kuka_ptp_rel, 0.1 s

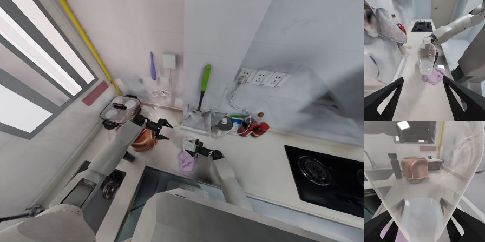R joints 5 -11 25 82 -4 14 57, 413 92 348, 15 98 -9, 99 -15 -2, 77. L joints -9 39 -2 -100 14 0 81, 424 234 476, 2 -91 -41, -100 -2 0, 88. Torso joints -88. Base. Head 14 57. Camera 143 75 1102, 53 14 -84, 25 -97 0

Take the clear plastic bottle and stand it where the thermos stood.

R: PTP_REL {A1 -2.13, A2 0.96, A3 1.42, A4 -1.94, A5 0.09, A6 0.29, A7 1.84}
R: GRIP(37.6)
L: GRIP(89.3)
